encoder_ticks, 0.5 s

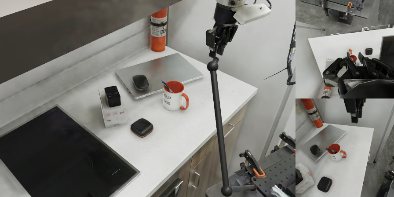R joints 4 -18 6 -133 8 116 -4, 444 109 301, -1 10 -99, -17 98 10, 33. Camera -166 723 812, 66 -38 -65, -50 -87 0
2098,1849,2112,540,2142,3363,2001,33

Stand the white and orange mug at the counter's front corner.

2113,1994,2117,605,2105,3451,1936,33
